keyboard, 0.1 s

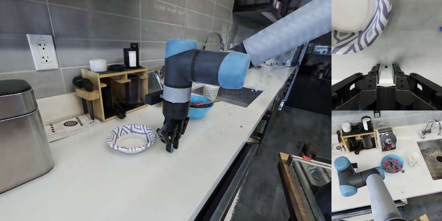R 38 303 417, 0 100 0, 64 0 77, 22. Camera 476, 2 41 91, 100 -5 0

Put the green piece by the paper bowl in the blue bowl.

> x9
